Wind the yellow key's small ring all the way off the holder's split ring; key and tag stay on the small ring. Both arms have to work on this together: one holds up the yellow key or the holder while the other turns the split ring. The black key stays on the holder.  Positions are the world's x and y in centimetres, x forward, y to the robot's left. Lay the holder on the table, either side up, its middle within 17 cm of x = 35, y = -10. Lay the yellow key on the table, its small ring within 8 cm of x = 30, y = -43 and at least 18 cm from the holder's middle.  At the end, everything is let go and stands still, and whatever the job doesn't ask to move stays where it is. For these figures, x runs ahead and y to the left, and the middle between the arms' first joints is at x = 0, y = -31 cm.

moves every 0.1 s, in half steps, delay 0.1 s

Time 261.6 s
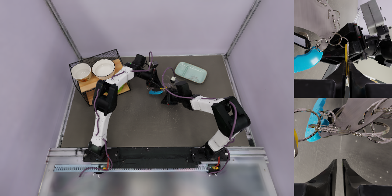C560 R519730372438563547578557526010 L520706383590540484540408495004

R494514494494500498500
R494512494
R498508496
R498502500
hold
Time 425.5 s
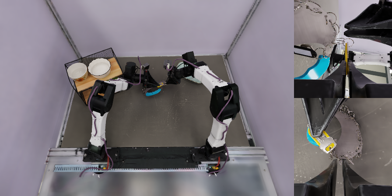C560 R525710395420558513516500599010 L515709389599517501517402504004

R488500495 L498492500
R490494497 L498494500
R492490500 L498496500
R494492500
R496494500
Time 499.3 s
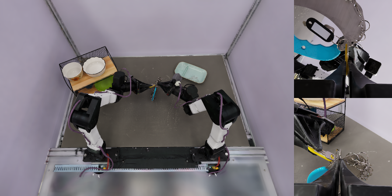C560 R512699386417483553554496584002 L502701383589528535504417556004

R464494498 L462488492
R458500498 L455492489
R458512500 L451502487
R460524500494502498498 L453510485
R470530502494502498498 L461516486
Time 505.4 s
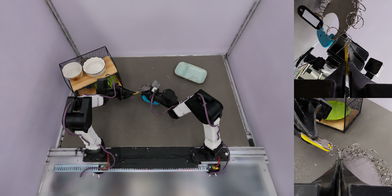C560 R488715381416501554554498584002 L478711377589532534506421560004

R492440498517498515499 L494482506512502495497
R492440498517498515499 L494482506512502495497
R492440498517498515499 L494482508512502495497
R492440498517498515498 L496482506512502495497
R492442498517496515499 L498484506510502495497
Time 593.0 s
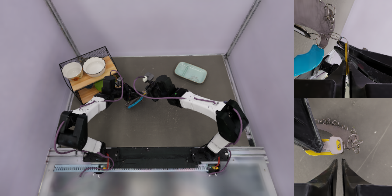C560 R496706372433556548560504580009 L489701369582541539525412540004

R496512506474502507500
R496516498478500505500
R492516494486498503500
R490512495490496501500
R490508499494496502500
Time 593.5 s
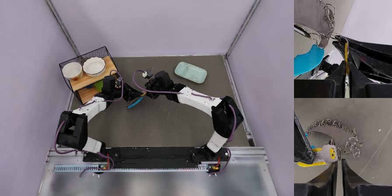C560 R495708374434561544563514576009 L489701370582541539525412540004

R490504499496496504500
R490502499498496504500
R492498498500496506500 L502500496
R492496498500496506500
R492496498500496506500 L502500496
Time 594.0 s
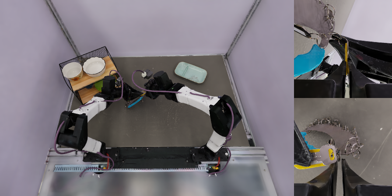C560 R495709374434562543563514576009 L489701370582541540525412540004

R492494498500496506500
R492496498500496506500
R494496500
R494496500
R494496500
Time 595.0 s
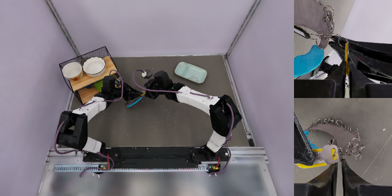C560 R494709374432561541562517577008 L489701370582541540525412540004

hold
hold
hold
R500500502504502502500
R500500502508502506500
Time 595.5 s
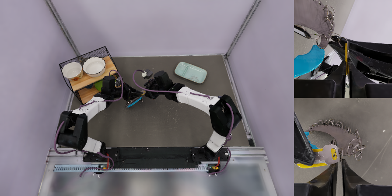C560 R494709374432560541561517577008 L489701370582541540525412540004

R500500504508502508500
R502498504508504508500 L502500496
R504492502506504504491
R506490502504504502491
R506486502
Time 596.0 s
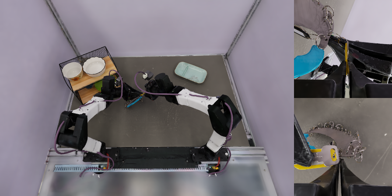C560 R493711374429556543561517577003 L489701370582541540525412540004

R508486502
R508488500
R508488502
R508488502
R506490500
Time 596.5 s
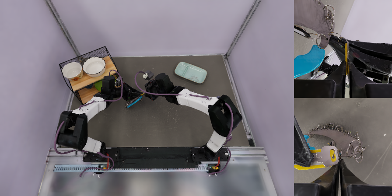C560 R493710374429555544561517577002 L489700370582541540524412540004

R504494500
L500504500
L498504500
L498504500
L498504502
L498504502
L498504500
L498504500
L498504502
L498504500
L498504502
L498504502
L498504502
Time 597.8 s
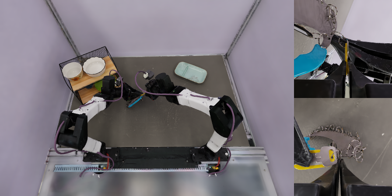C560 R493710374430555545562517577002 L489700370583540539524411540004

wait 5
R498498500502500502498 L498500502
R498496500506500506498 L496498502
R498494500509502511498 L496496502
R498492502517502519498 L492492504
R496488504521504525498 L490486505
R492482506524506531498 L487482509
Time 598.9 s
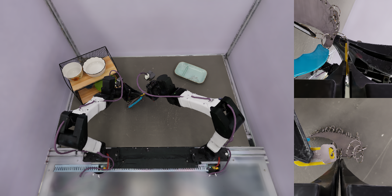C560 R494710374428551547562516577002 L489701369582542539525413542004

R489476509526508535498 L489474509
R487472511528508538498 L487468513506500496497
R487466511530510540498 L485464517508500496497
R487462513532510542498 L483464519508498496497
R487462513532510542498 L483462521508500496497
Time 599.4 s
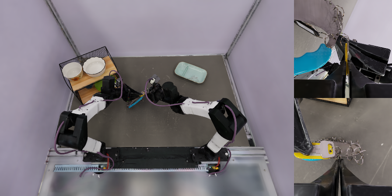C560 R494709374422532555561516578002 L488702369582544538526414543004

R489464513532510542498 L485462519508500496497
R485470513532510542498 L485466519508500496497
R485478509530508540498 L485472517506500496497
R486478505528508540498 L487474515506502496497
R490476503524506535498 L489474513504502496497
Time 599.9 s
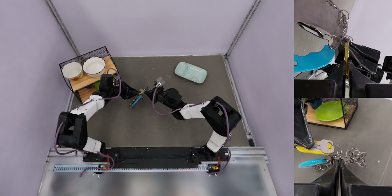C560 R493706376422506562562515577002 L486699371581543539526413542004

R492476502522506531498 L491476514504502496497
R494478498517504525498 L491480512
R496482496511504521498 L491484510
R496486496507502514498 L491488510
R496488496505502512498 L491490510
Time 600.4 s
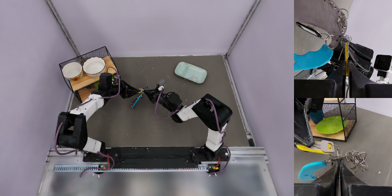C560 R492704377423491564562515577002 L486697372582541539525412540004

R496492496503502510498 L491494510
R496498496502500508498 L493498510
R496502496502500506498 L496502506
R496506494 L502502504
R496510494 L504502502
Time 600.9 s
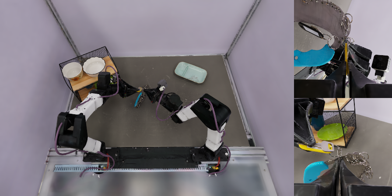C560 R492701377425485564563516576002 L484695373582540540524412540004

R496510494 L504500502
R498510496
R496510496
R496508496
R496508496
R496508496
R496508496
R496508496
R496508496
R496508496
R496508496
R498508498
R496508498
R496508498
R496508498
R498508498
R498508498
R498508498
R498508498 L498498502
R498506498 L496498500
R498508498 L496498498
R498508498 L496496496
R498506498 L496496494
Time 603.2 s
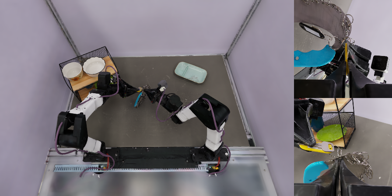C560 R492701377426485565563516576002 L484696373582541539524412541004

R498506498 L494496494
R498504498 L494494494
L494494496
L494492496
R511492513502508504498 L496492496
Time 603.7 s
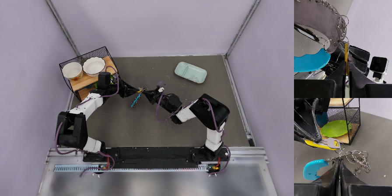C560 R491703375422487562560516578002 L484696373582542539525412542004

R511492515502508504498 L496490496
R511492513502508504498 L496492496
R511492513502508504498 L496492496
R511492513502508504498 L496492496
R509492513502508504498 L500492494
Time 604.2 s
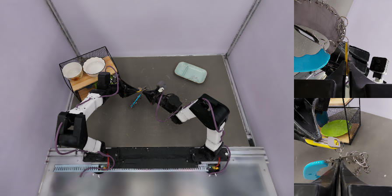C560 R491703375422487562560516579002 L484696373582542540525412541004

R508490508502506504498 L500494494
R506490506 L502498494
R504490504 L502502494
R504490502 L502502496
R502492500 L502504496
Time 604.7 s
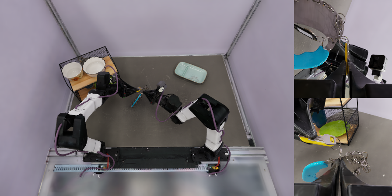C560 R491703376424487563561517577002 L483695373582541540524412540004

R500494500 L500504496
R500496500 L500504498
L500504498
L500504498
L500504498
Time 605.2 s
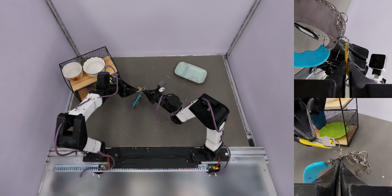C560 R491702376424486564561517577002 L484695372582540540524411540004

L500504498
L500504498
L500504498
L500504498
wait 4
R500500498 L500500500514506507497
R502500498500500498498 L498498500525512515497
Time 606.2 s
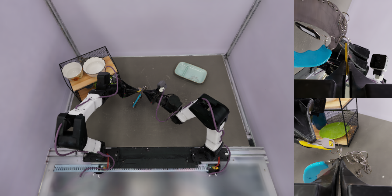C560 R491702376424486564561517577002 L484695372582541539525412540004

R510506497496498494498 L494494496537516520497
R518510493495496490498 L488488493543518524497
R533522488489494481498 L479476489547520527497
R543526486485492473498 L471466484549520527497
R549536483482488465498 L461462482549518529497
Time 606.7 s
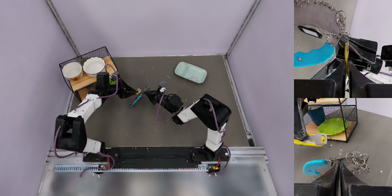C560 R494704375423490563562517577002 L482695370582541539537409518004

R551546479478484459498 L455462476547520529497
R543562474477482453498 L456466470545520528497
R536578472473480446498 L456472468543522528497
R522588469469480442498 L460482466543524528497
R514590471469480442498 L464486466543524528497
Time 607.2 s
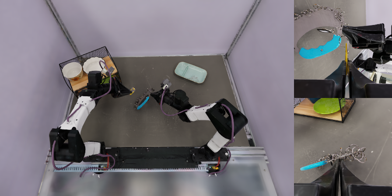C560 R503709373420513559560513579002 L474689366580542544552415487004

R507576480471480444498 L468488468543524526497
R507566482475480447498 L470488470543524526497
R507562482475480447498 L469488472543524526497
R507566480475482445498 L471492472543524526497
R505574476471482442498 L473492475543524526497
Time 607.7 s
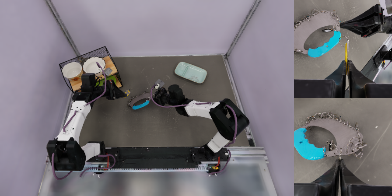C560 R504720372425545548556508582002 L467688360578543546561434456004

R507578474471484440498 L475492475543524526497
R509562474477486453498 L483494479529518520497
R511554475478488457498 L485498481525518517497
R511546479482490459498 L489500483521516515497
R505540484482490461498 L489502485521514515497
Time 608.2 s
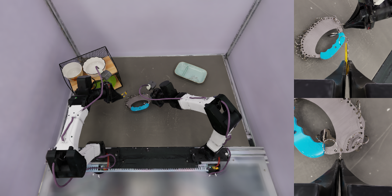C560 R503729370435566537553505584002 L464687358578542547563454438004

R503536482484490463498 L491500485523514515497
R507534482484490463498 L495502488523516515497
R509532482486490465498 L495506490521514515497
R507528482488490467498 L497512490525516519497
R507526482488492471498 L499514490529518522497
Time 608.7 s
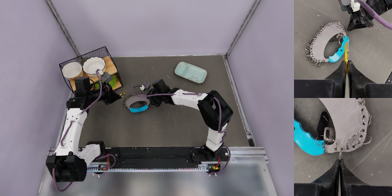C560 R502733370445578530551503586002 L462685357577541549561473426004

R509518482489492475498 L500512492533520524497
R511514485491494481498 L500510496537520526497
R511510485493494486498 L500510500525514519497
R509508486495494488498 L500510502515508515497
R507506488495494490498 L498510506506504508497
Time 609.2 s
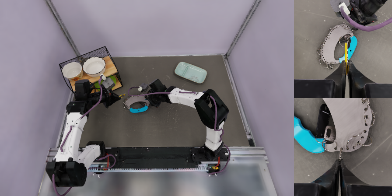C560 R502735370451583527550502586002 L462685355578540549555495417004

R505504488497494490498 L500510504502500506497
R505504490496494492498 L500510504
R505504490496496494498 L500510504
R504506492 L500508502
R504504496 L500506502
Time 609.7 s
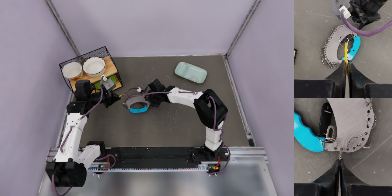C560 R502736368454585525548501588002 L462686356577540549554499416004

L500504502
L500504502
hold
hold
hold
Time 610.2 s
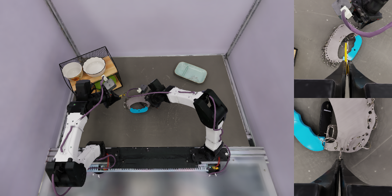C560 R503736368454586524548501588002 L462686356577541549554499416004

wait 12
R498506500
R498512500
R500516500
R500520500
R502520496
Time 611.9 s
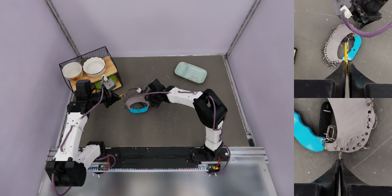C560 R502736368454585525548501588002 L462687356577541549554499416004

R504520494
R506518492498500498514
R506518492498500498512
R509518490498500498511
R511518491
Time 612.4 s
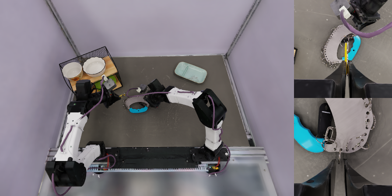C560 R501737369453584526548500588014 L462687356577541549554499416004

R511518491
R506510494
R502502498
R502498498
R508486494500504500500
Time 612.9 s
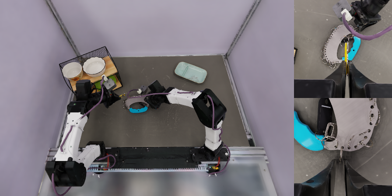C560 R503739368454585524548501588014 L462687356577541549554499416004

R514474493500508500500
R527450487502516502500
R539424486504524504500
R557402485508530504500
R567396488508532504500
R573406486506532502500
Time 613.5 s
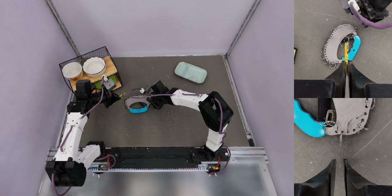C560 R508730365454584531555500583014 L462687356577541549554499416004

R583424487502532500505
R593434487500534498505 L502500500
R599438485500532498500 L504500500
R581448486500526498500 L504500500
R583450487500526498500 L512504501
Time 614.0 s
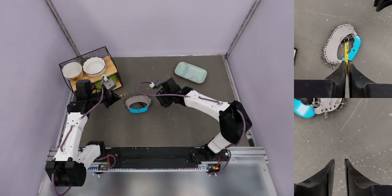C560 R520719363458582539567499575018 L462687356577541549554499416004

R585454487500528498500 L518508501
R599456485500530498500 L524510501
R579462486500526498500 L514506505
R579462486500526500500 L524506509502494502497
R583466487500526500500 L533510512502492502497
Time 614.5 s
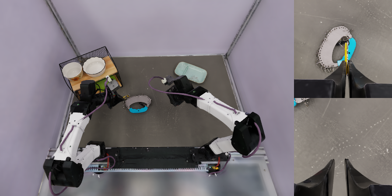C560 R533711363462580546576499565018 L466688355579541546552498414004

R593470487498528500500 L545516511502494500497
R599464485500530500506 L551520515502490500497
R597462485502530500506 L555522523504488500497
R593468481500528500500 L559522525506486500497
R595472481500528500500 L560524529506486498497
